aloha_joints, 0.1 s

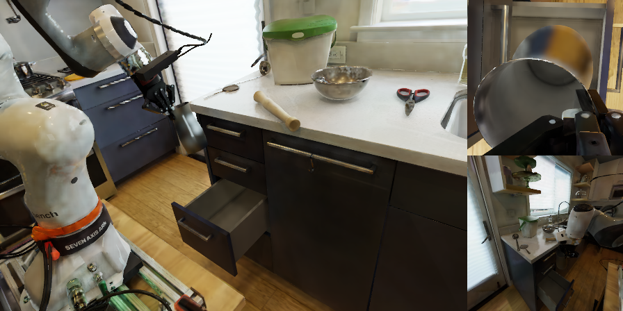R joints 14 -11 17 -149 -26 140 -40, 405 181 45, 23 -25 -94, -97 -5 -22, 5. Camera -84 -563 374, 61 61 -51, 65 -75 -13
[0.249, -0.191, 0.301, -2.602, -0.461, 2.447, -0.705, 0.05]

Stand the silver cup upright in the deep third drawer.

[0.206, -0.072, 0.325, -2.620, -0.669, 2.578, -0.510, 0.00]
